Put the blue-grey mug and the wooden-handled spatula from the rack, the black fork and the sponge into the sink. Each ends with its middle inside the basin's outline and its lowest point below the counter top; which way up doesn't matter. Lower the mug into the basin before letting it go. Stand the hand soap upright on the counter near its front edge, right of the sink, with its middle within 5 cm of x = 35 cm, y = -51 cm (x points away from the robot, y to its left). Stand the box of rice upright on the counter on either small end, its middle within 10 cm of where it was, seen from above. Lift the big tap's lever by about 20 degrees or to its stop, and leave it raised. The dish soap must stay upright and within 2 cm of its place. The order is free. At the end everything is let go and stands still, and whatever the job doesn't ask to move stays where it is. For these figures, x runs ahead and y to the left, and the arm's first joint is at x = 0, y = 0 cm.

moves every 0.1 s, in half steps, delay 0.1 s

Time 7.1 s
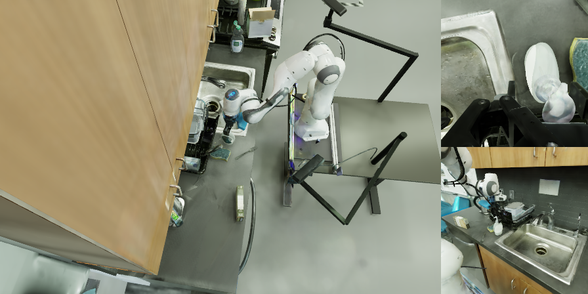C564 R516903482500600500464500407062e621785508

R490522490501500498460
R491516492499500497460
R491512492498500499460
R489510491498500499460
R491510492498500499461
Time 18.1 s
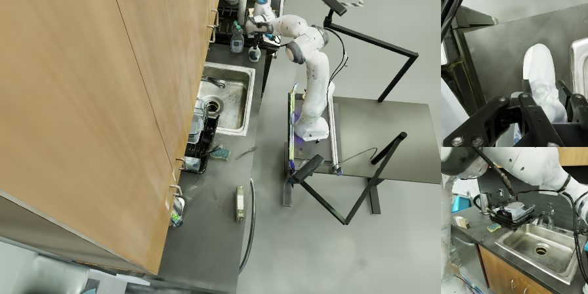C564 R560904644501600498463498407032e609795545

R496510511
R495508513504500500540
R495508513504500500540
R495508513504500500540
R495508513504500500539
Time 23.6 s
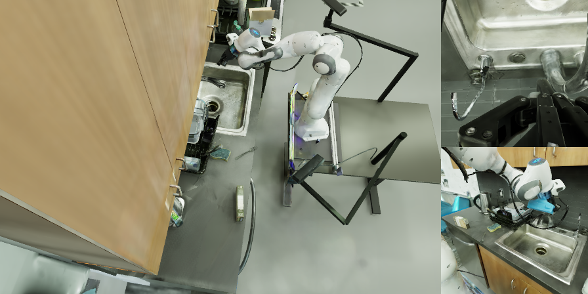C564 R497873579445583512478500402000e628784520

R446498429504502521500
R447502437502502520500
R460508454503502515500
R465510468505500515500
R468508479505498515500
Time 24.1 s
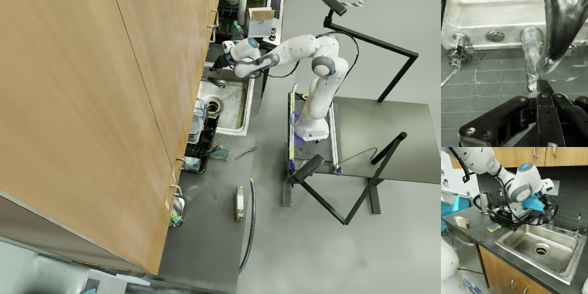C564 R485872567435575513478498402000e624784519

R468508484506498513500
R473504491507498511500
R475504499507500508500
R478506506506500506500
R479506509507500504500
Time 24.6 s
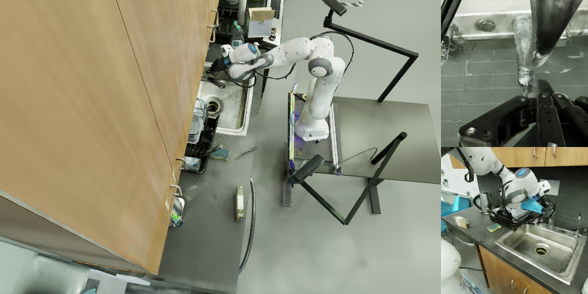C564 R481873564430571513480498402000e620785518

R479506509507500504500
R484504507507500504500
R485504505505500503500
R485504505505502503500
R488504505
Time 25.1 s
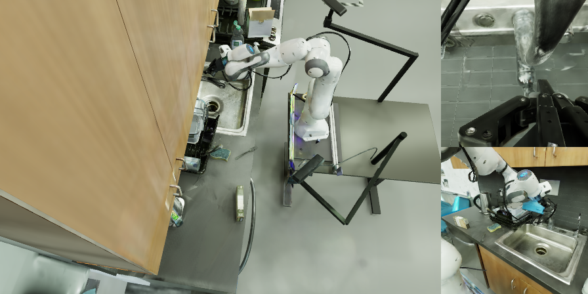C564 R477874565429569513480498402000e616786518

R494504503
R496502502
hold
hold
hold
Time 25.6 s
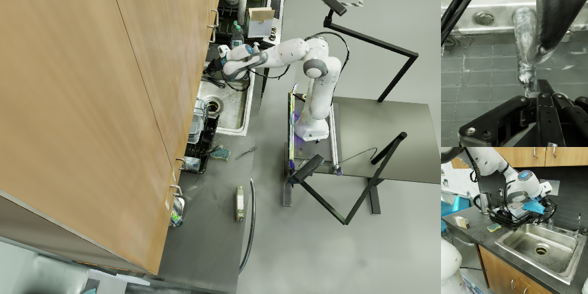C564 R476874565429569513480498402000e615786518

hold
R503502502
R505504503
R505502503
R506502501
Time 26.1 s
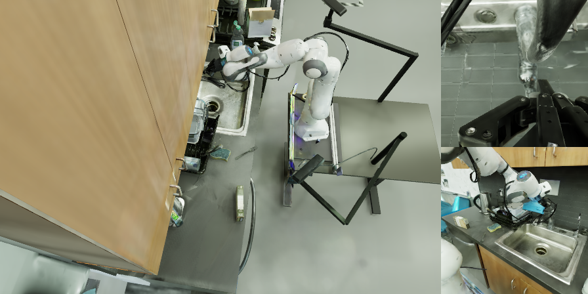C564 R476874565428568515479500402000e614787518

R505500499
R504500498
R504500498
R487500502
R471500506
R455498511
R438496515
R431490515
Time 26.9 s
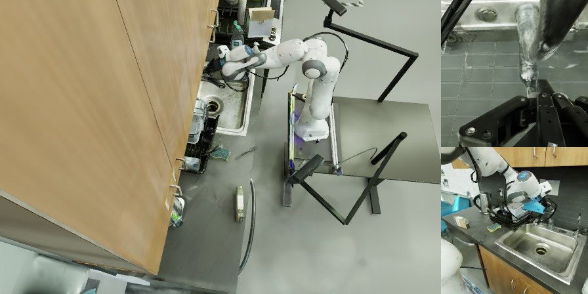C564 R473874566428568516480501402000e612787518

R429484514
R430478513
R432474514
R440474512
R446478510
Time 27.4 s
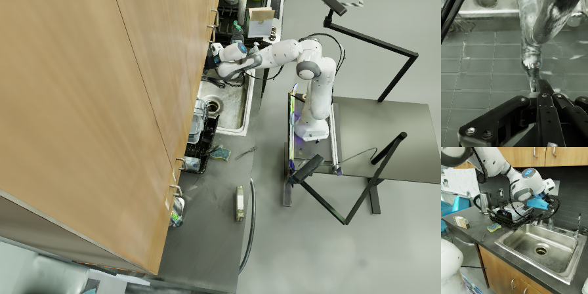C564 R465870568428568515480501402000e607789518

R453484510
R456488509
R464494507
R464494507
R465494508
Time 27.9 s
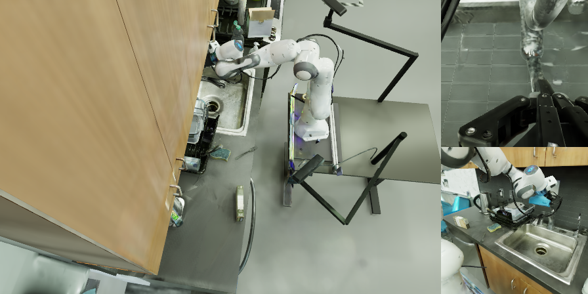C564 R461868569428568515480501402000e605790518

R468496507
R474498506
R476500505
R479502504
R481502505
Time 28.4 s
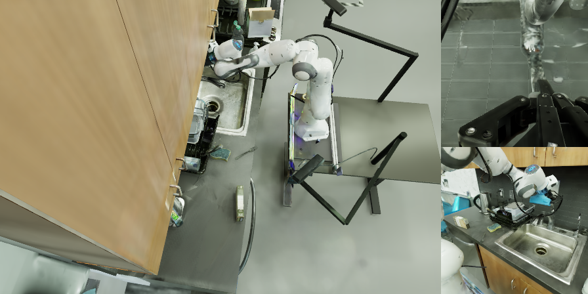C564 R459867569428567515480501402000e603791518

R482502503
R485502503
R485498503
R485496503
R486494501
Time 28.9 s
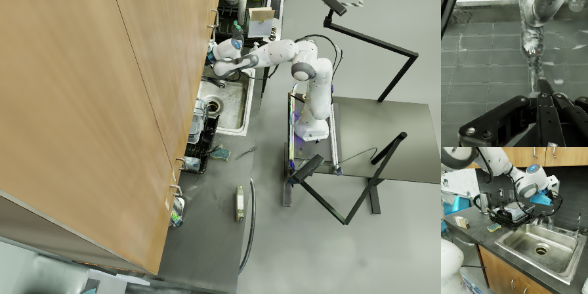C564 R458868570429569515480500402000e603791518

R487494502
R487492502
R508490498
R530488492
R557486482501498498500
R585484473
R601484452499498495500
R612486435498496492500
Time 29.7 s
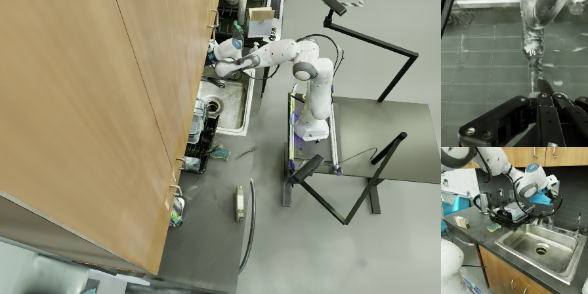C564 R462867568430570515480502402000e607789518

R605488415496494491500
R597494401494494490500
R584496394494494487500
R575498391494494487500
R566496390495494488500
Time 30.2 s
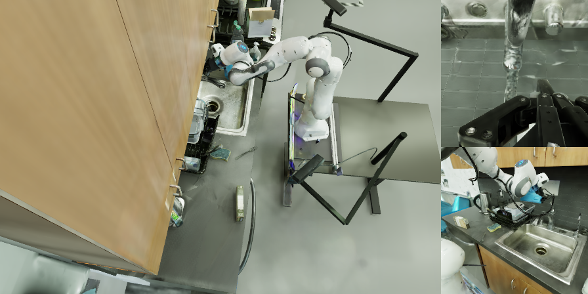C564 R472866556435574514483503402000e618785518

R561494394495494488500
R558494400495494488540
R555494405497496489540
R552492406498496487540
R552494406498496487540
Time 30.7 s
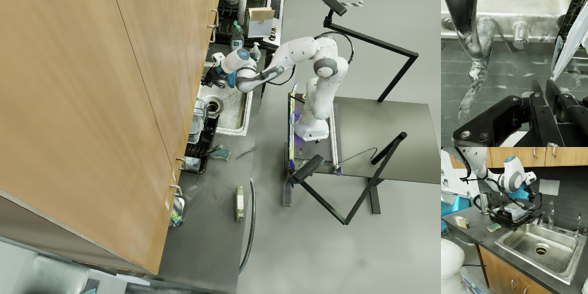C564 R476865536440579510486502401017e625784517

R550492406498494487536
R547490407500494488526
R546490409500494488517
R542488407501496487507
R541486406501496487500
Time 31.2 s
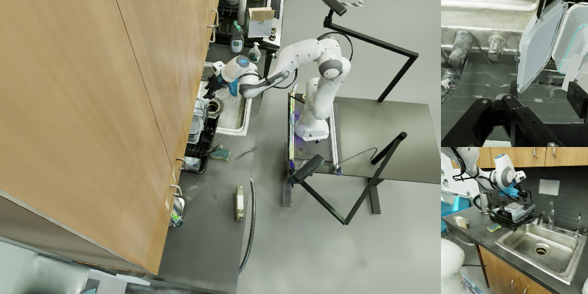C564 R481865517447584508490503401059e629783515

R537484404501494487500
R537484404499494486500
R537484404499494486500
R537484404499494486500
R537486404499494486500
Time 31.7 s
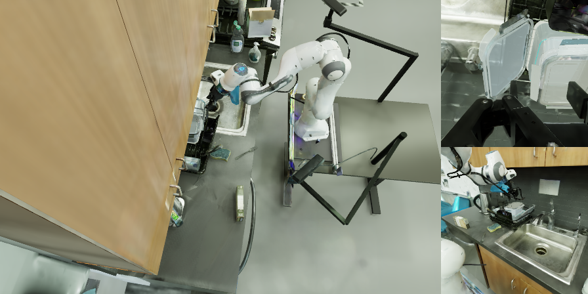C564 R484864501454588506493503400059e629783513

R536488403499494486500
R533490403499494486500
R529494401497494485500
R528498400497494485500
R527502398497492482500
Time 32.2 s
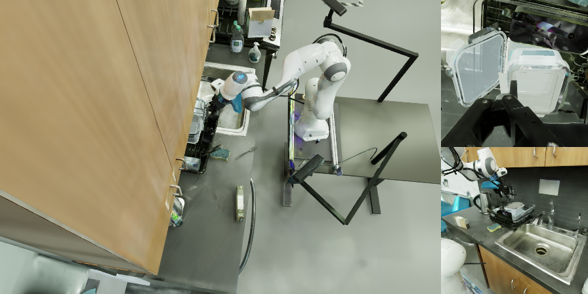C564 R489861482461592505497505400059e628783510

R526506395497492482500
R524510394495492481500
R524514394495494481500
R524520394495494481500
R522524395493492480500
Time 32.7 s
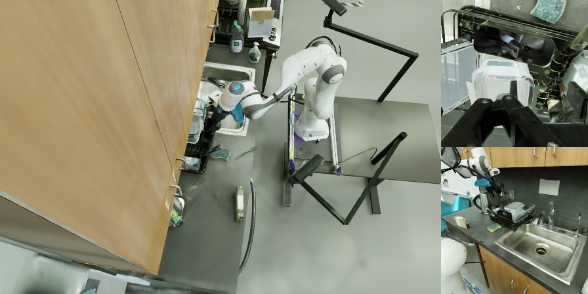C564 R492862467469595504501505400059e623784507

R521530399494492478500
R519532407495492476500
R517528427495492481500
R515528437494492478500
R516528449493492475500
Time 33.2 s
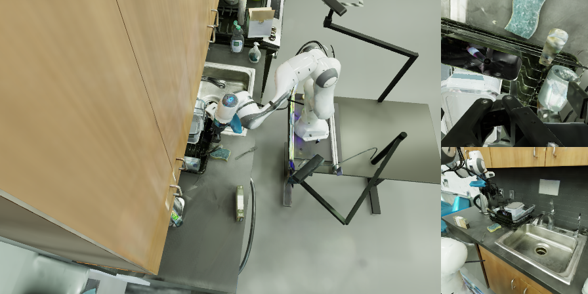C564 R494868453480598503505504400059e615787503

R517524454493490475500
R513516461493488480500
R515516467493488484500
R516514472495488485500
R517516475494490487500
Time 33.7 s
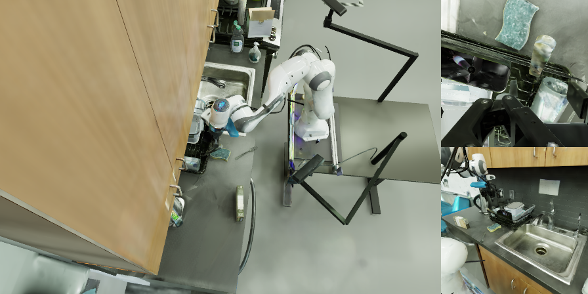C564 R494873449490599503507503400059e607790501

R518514476494490487500
R518510476493490489500
R519510479494490490500
R518510481493490492500
R518506481492492493500
